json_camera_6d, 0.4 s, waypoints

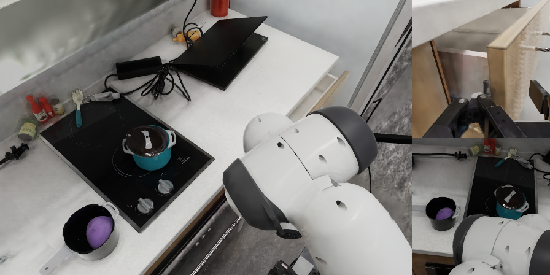R 290 37 1057, 20 -64 74, 97 23 -7, 51. Camera 767, 0 -60 -80
{"arm": {"position": [0.290, 0.037, 1.057], "rotation": [0.129, -0.728, -0.673, 0.970, 0.233, -0.066], "gripper": 0.051}}

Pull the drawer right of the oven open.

{"arm": {"position": [0.351, 0.078, 1.015], "rotation": [0.135, -0.716, -0.685, 0.918, 0.351, -0.185], "gripper": 0.050}}
